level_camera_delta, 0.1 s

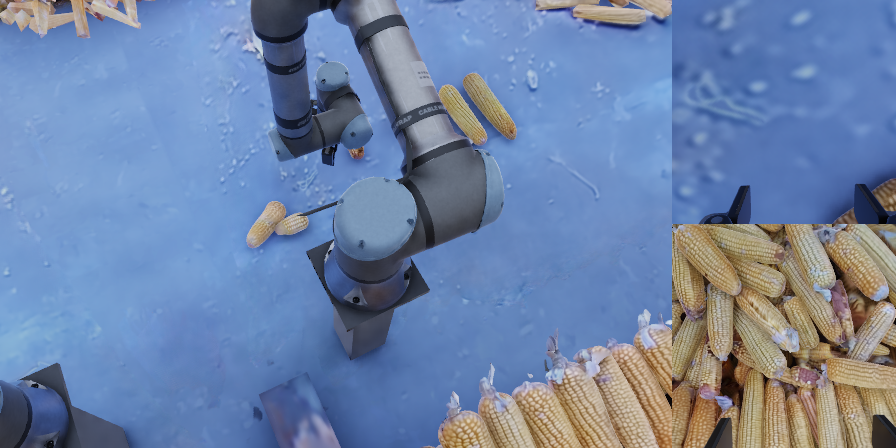R -385 567 -236, 20 89 -42, -90 -1 -45, 87. L -8 1349 882, 0 100 1, 23 -1 97, 68. Camera 1410, 0 90 44, 100 0 0

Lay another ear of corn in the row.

R500500500500500500501 L435495397499464500499
